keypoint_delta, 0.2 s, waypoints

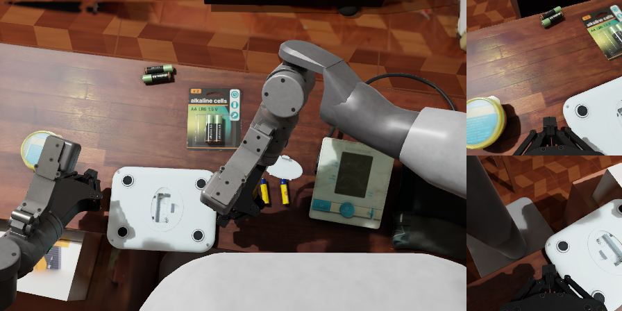R -16 835 103, -37 70 -61, -85 1 52, 0. L -230 835 179, 24 72 65, 94 0 -35, 0. Camera 878, 0 97 25, 100 0 0

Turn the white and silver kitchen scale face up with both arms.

R501500500498499502498499502 L500501499500498502500498502
